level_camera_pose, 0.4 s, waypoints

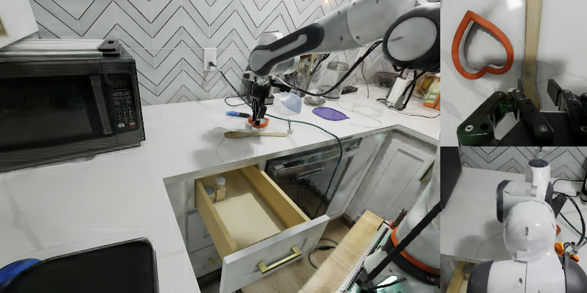R 185 400 862, 0 100 0, 12 0 -99, 41. Camera 477, 3 54 84, 100 -6 0
R546600466500600500512500401041

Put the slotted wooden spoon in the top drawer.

R547615466501600500512500401036
